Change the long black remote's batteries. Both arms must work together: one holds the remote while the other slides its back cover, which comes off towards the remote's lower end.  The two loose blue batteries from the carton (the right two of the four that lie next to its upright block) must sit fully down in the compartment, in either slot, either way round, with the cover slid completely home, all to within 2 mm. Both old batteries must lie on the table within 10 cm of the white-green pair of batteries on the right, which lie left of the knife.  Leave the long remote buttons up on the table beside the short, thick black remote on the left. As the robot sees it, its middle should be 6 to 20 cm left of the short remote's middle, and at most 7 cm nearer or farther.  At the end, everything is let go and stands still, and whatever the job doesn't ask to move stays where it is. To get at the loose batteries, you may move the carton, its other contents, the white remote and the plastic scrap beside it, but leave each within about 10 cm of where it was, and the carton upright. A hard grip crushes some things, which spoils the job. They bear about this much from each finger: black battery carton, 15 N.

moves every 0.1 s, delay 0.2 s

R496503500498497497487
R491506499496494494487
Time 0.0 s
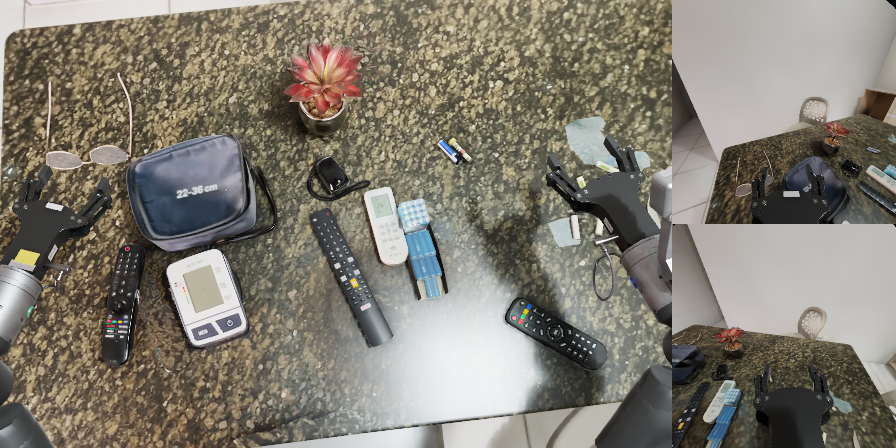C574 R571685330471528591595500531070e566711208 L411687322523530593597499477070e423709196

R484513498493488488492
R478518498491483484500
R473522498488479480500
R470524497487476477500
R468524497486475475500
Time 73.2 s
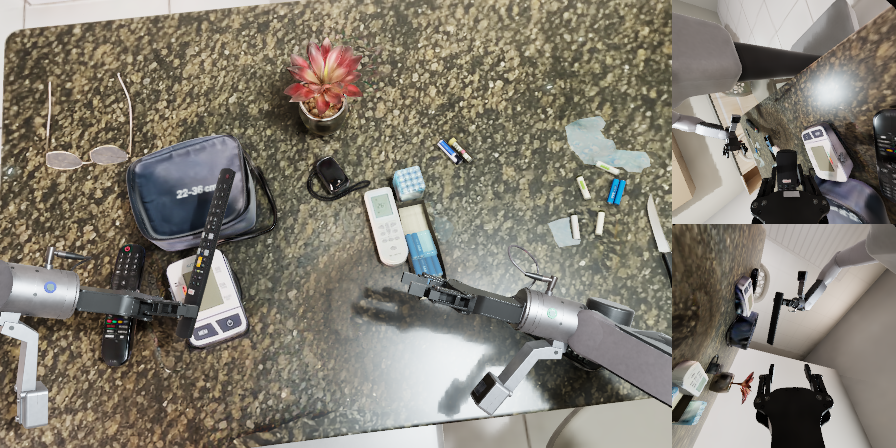C574 R517699290404487524504407463055e619652232 L440709281574568499435571526038e370640213

L465506496504494513490
L491501495499498504490
L501500496497501501490
L500501496497501501490e500491507
L499502497497501502490e500490508
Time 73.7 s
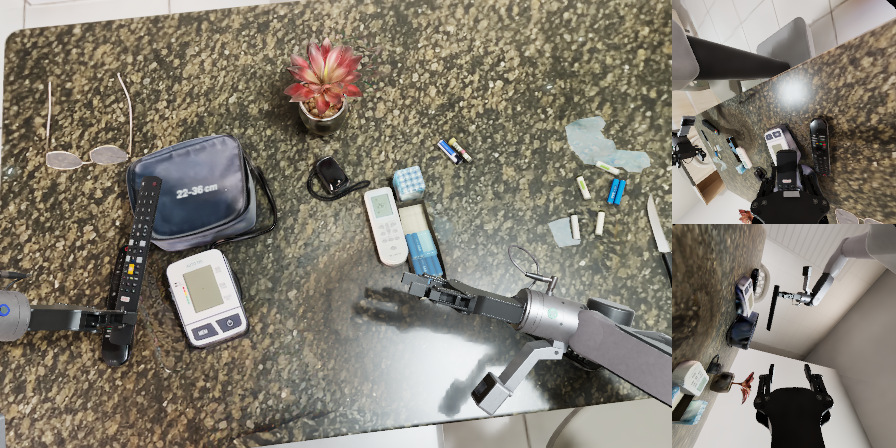C574 R517699290404487524504407463055e619652231 L421712279553584510416550520038e370639200

L500503498494502502490e500489511
L472511494494498513490e502470511
L444517492494494525490e507442511
L423521490495492534490e513425513
L421525488495493537490e515433517
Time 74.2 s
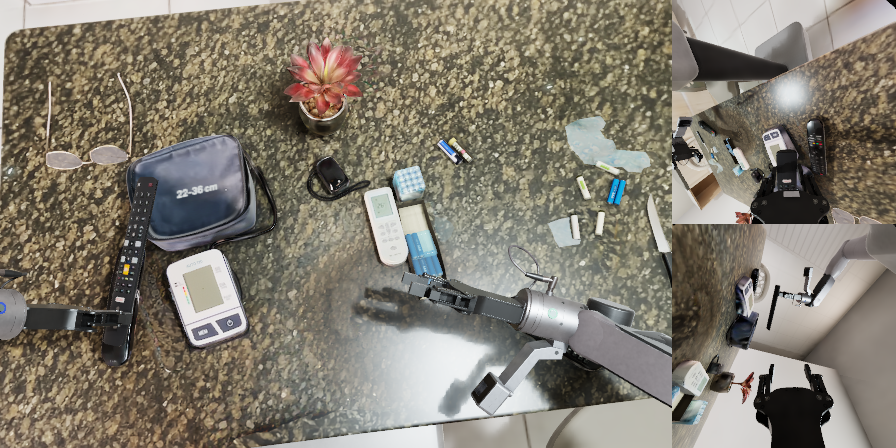C574 R517700290404487524504407463055e619652231 L414713279545589510411543515038e371632202

L437525484495495530490e512462516
L463530484497496517490
L478534487498497509490
L492538487498499503490
L498538489
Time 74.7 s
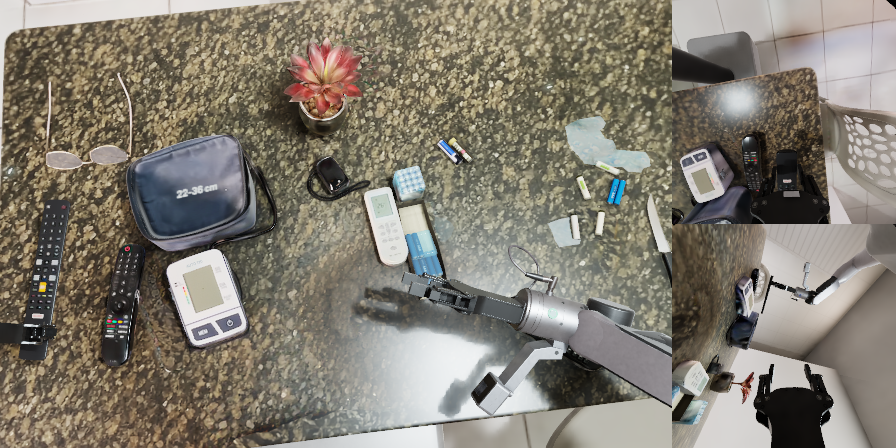C574 R517700290404487524504407463055e619652231 L386725274502600508400502504038e374615205

L501532492
L501525494
L500517498
L500513498
L499508499e500502505
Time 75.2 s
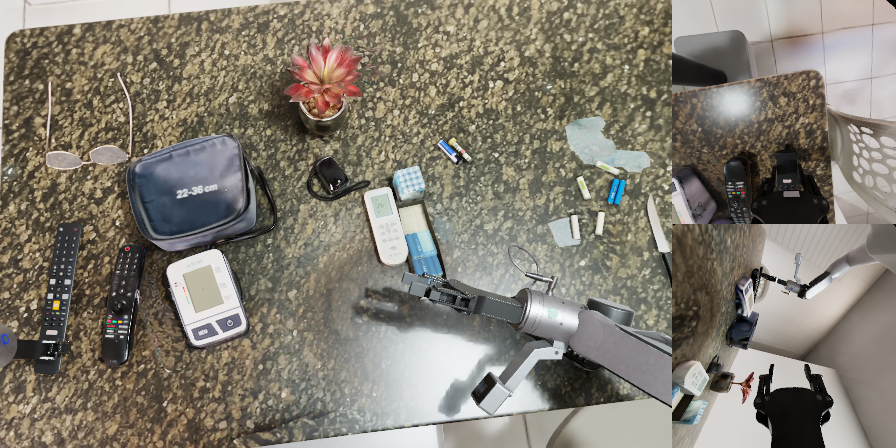C574 R517700290404487524504407463055e619652231 L386740271501600506400500504038e371626206

L499506499e501497506
L498503498
L499502498
hold
hold
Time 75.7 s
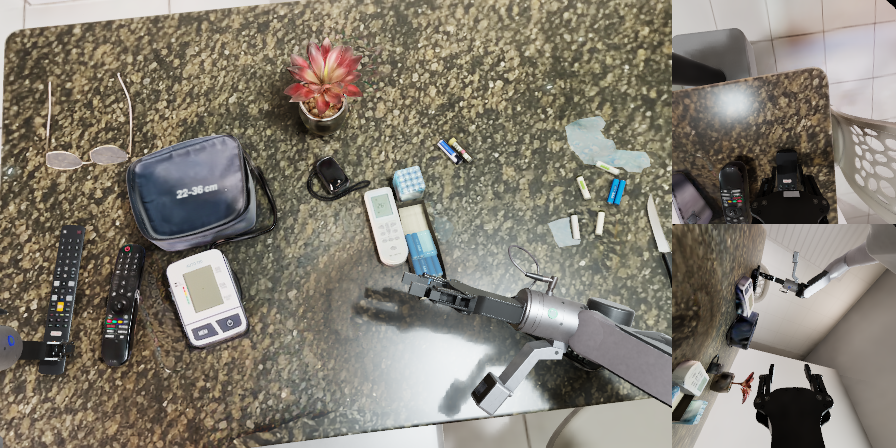C574 R517700290404487524504407463055e619652231 L386743271501600506400500504038e371627207

hold
hold
L500501499500500501519
L500501499500500501519
L501501499500500500516
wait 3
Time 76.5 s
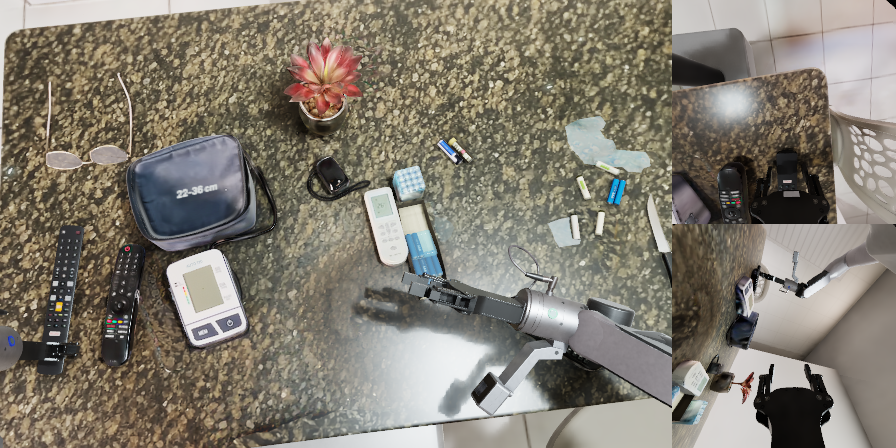C574 R517700290404487524504407463055e619652231 L385743271500600506400499503055e371627207

hold
L500496500
L500493500
L498484502
L496477503
L489468507
L486463509
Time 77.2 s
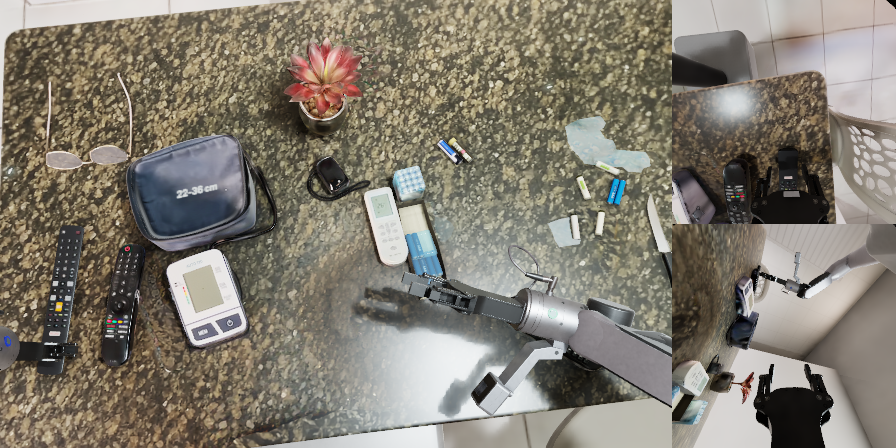C574 R517700290404487524504407463055e619652231 L385737271500600506400500503055e372621207

L482464511
L482468511
L485478508e501496494
L489485507e499501495
L496493505
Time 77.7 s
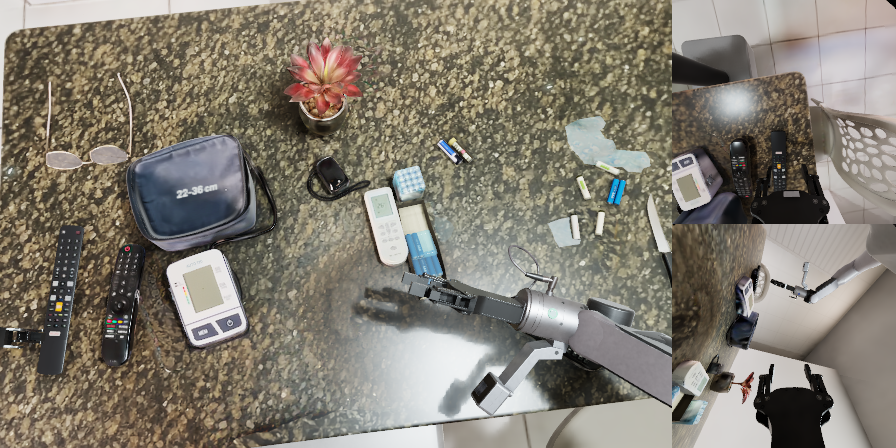C574 R517700290404487524504407463055e619652231 L379722274500600506400499504055e375611207

L497497503
L498499501
L498499501
L498499501
hold
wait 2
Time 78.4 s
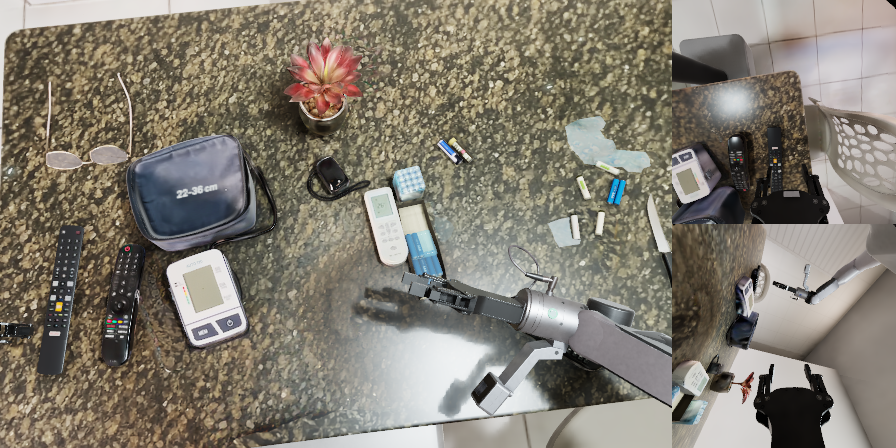C574 R517700290404487524504407463055e619652231 L378720275500600506400500503055e375612206

hold
hold
hold
hold
hold
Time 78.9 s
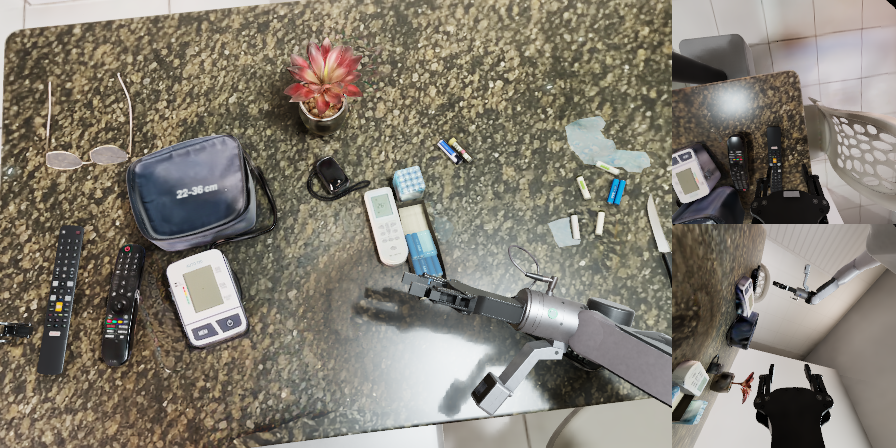C574 R517700290404487524504407463055e619652231 L378720275500600506400499503055e375612206

hold
hold
hold
hold
hold
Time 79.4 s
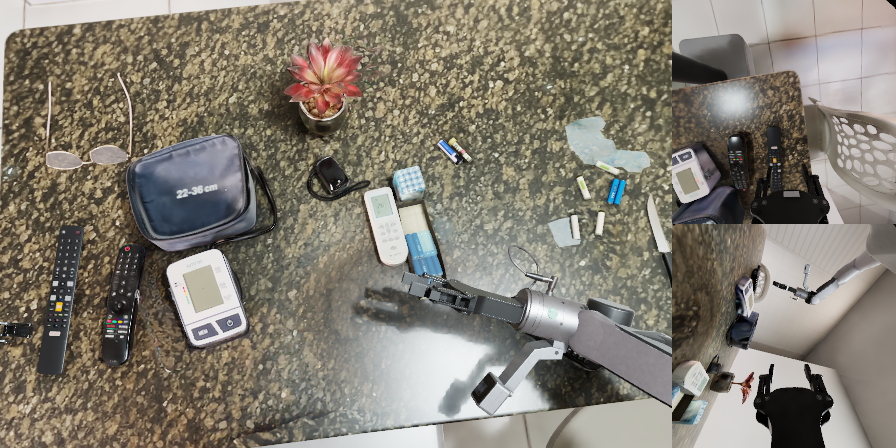C574 R517700290404487524504407463055e619652231 L378720275500600506400499503055e375612206

hold
hold
hold
hold
hold
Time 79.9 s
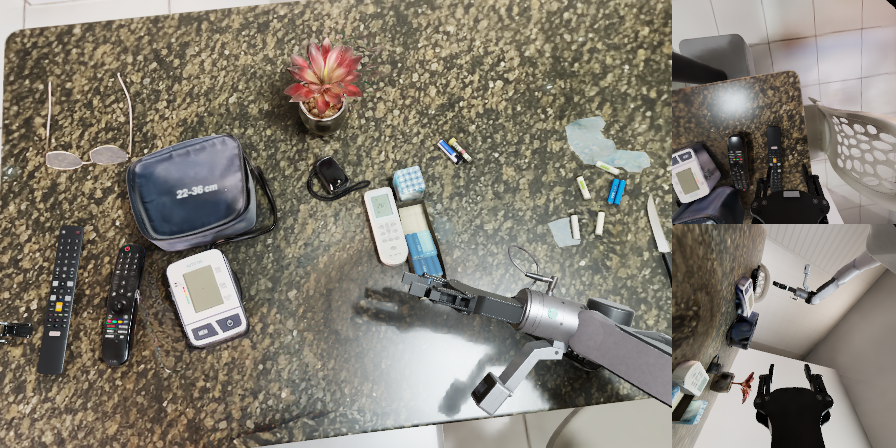C574 R517700290404487524504407463055e619652231 L378720275500600506400499503055e375612206

done
